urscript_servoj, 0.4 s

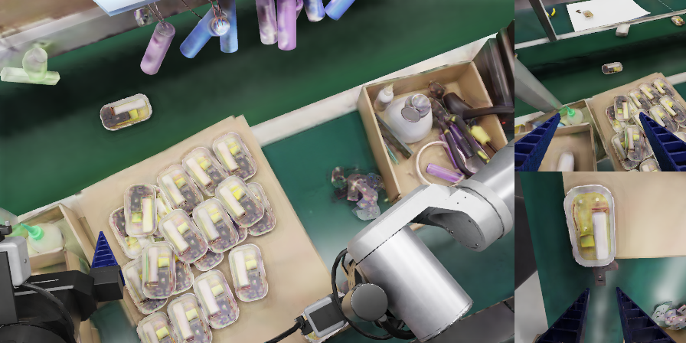R joints -56 -26 83 -120 -46 96 -81, 165 -39 42, 0 0 -100, 99 10 0, 36. L joints 24 35 27 -142 55 58 97, 347 322 234, 80 -21 -56, -26 -97 -2, 103. Camera 146 146 879, 29 -12 -95, -38 -93 0
servoj([-0.9848, -0.4511, 1.4421, -2.0887, -0.7980, 1.6680, -1.4083]) # right
rq_move(166) # right
servoj([0.4250, 0.6181, 0.4691, -2.4789, 0.9650, 1.0157, 1.7007]) # left
rq_move(0) # left

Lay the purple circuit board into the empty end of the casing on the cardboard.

servoj([-0.9825, -0.4530, 1.4549, -2.0818, -0.7875, 1.6542, -1.4165]) # right
rq_move(180) # right
